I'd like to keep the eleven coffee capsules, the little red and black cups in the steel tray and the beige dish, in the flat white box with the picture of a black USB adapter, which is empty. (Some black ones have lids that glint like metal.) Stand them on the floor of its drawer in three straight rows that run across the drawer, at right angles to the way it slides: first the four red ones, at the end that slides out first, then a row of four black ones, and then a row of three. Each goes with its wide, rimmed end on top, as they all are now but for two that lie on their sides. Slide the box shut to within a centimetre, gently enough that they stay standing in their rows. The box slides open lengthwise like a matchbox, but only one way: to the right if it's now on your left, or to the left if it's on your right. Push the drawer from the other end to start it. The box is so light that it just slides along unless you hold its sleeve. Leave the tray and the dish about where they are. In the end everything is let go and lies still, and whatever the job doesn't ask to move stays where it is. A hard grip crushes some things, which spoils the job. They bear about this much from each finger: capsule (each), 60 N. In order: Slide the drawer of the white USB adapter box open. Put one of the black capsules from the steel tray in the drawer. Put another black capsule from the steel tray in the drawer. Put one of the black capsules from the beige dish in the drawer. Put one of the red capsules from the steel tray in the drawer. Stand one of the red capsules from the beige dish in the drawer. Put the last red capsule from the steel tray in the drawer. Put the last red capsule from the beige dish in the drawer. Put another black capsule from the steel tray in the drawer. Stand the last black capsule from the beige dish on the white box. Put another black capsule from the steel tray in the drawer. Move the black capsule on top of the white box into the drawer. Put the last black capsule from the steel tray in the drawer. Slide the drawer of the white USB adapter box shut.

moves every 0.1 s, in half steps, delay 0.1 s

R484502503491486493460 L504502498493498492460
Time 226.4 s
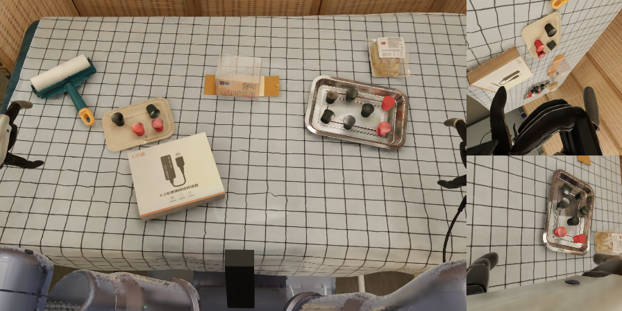C566 R603670326464581547506452588104e618596250 L396665336567559544485452587101e382594259

R468506506483472487460 L508504495489496487460
R435510514475460482460 L511508491485496483486
R407518520470454478460 L517514489483496479500
R385520524468448476467 L523518482480496477500
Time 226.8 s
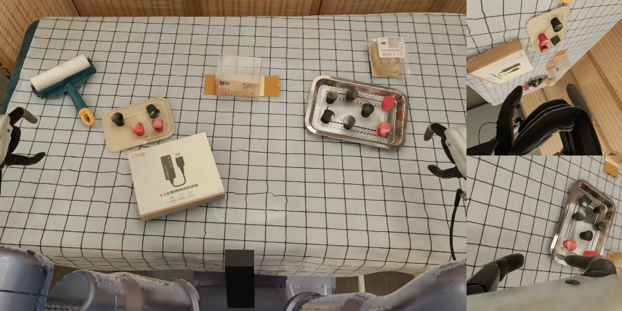C566 R590672329466591523477468592026e616586259 L398667335573554541477463590061e381590260

R381522522464446472488 L531522478478494475500
R379520524464444472500 L536528474476494474500
R381522526464444472500 L542530471476494472500
R381522524466446472500 L542532469474494470500
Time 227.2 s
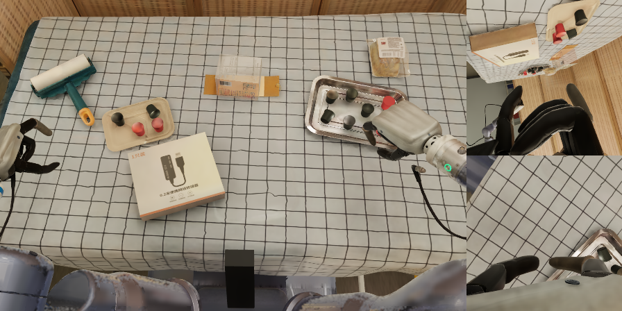C566 R565677334481597487439499580011e606573278 L406672329582545536468484593061e382586261

R383520524468448472500 L544532469474494468500
R381522520474454476500 L542532469474494470500
R383524518480456477500 L544532467472494470500
R380524508485470485500 L544530469472494470500
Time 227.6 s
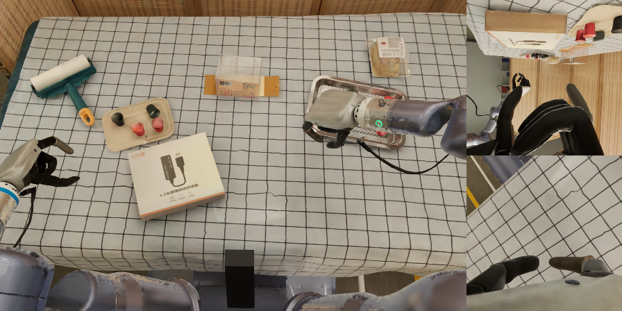C566 R539681337503593463420524555011e587569296 L415679323589531533462511592061e382584263

R382522508495476486500 L544532469474494470500
R379522496491486493500 L544532469474494472500
R375518492492486495500 L546534467474494472500
R379520488493484492500 L543532477476494472500
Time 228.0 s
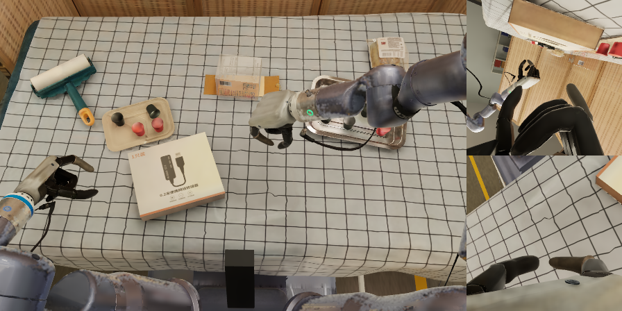C566 R514685338513590458416532543011e562570305 L424685317593517534462536585061e382585266

R381520486493482490500 L537534486478496473500
R381518484493482490500 L528530496480496477500
R381518486495480492500 L524526498482498477500
R405530488498484494500 L516516501485498481500
